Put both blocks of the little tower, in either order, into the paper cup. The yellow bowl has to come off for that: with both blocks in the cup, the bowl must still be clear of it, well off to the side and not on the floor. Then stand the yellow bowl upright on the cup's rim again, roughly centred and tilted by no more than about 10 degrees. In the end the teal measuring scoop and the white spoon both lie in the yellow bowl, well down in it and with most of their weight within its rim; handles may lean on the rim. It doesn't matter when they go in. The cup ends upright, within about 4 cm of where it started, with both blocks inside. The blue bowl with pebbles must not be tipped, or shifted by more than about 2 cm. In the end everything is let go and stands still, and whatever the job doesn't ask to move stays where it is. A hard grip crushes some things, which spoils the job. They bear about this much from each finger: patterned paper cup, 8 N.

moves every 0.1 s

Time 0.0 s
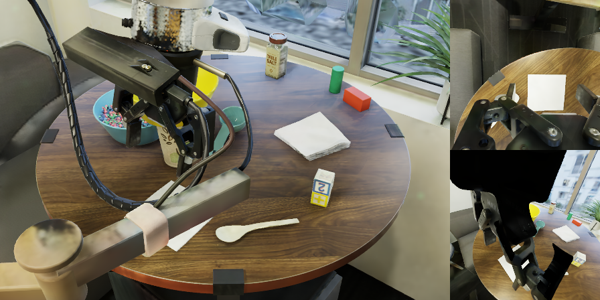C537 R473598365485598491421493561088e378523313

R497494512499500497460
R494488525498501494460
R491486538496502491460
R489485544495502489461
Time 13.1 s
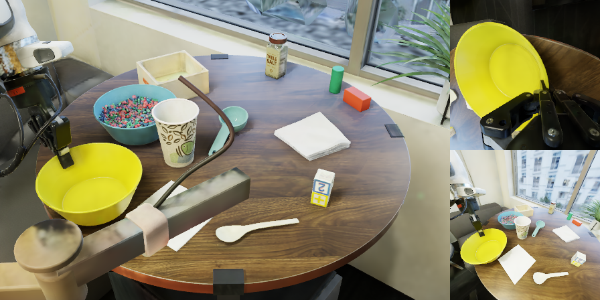C537 R425632406530591472434541563003e372523320

R501504503
R500503503
R500503503499501501525
R500503503499501501525
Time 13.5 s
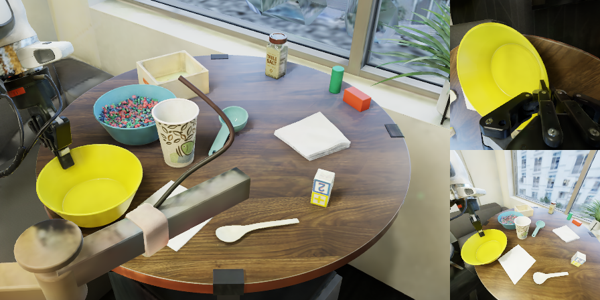C537 R425632406530591472434541563009e372523320

R501503503500501500523
R501502504500500500514
R501501504500500500506
R501500503
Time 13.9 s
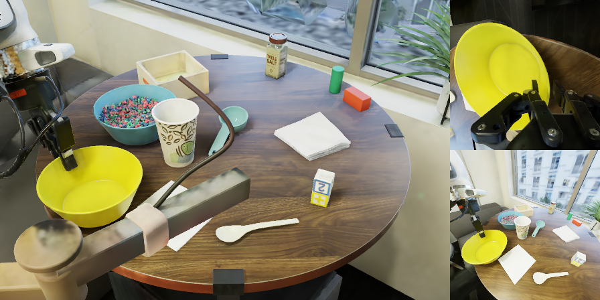C537 R425633407530591472434541563028e372523321

R501499502
hold
hold
hold
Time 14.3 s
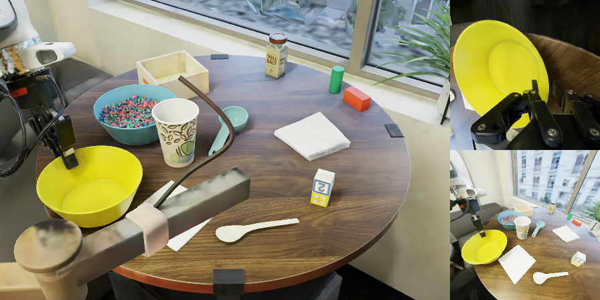C537 R425633408530591472434541563028e373523321

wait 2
R496487503
R492475506
R493456510500498503523
R494441513501496506523
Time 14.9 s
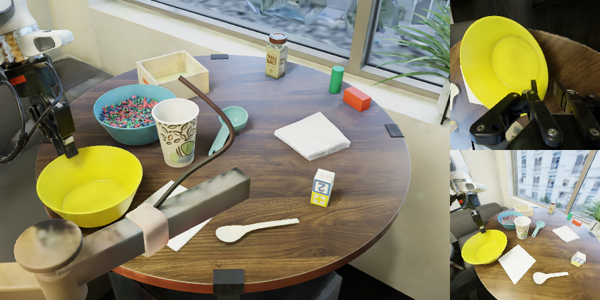C537 R425626411531591472434542563035e372523321

R513441509503494509520
R531446504504492511511
R543463496504493511500
R546478492504493511500
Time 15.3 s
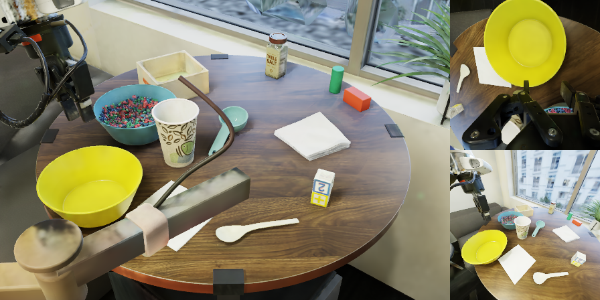C537 R436611413527594478429535561051e373522319

R543487492503494510500
R525494497503495508500
R526498501503495507500
R529500502503494507500
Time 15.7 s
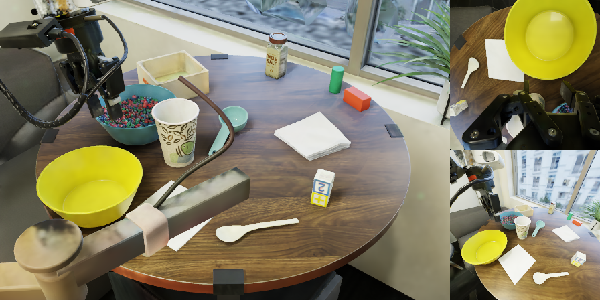C537 R447608410523595480425531558051e375523319

R537500501504494507500
R529500502504495507500
R532501502504496506500
R534501502504495506500
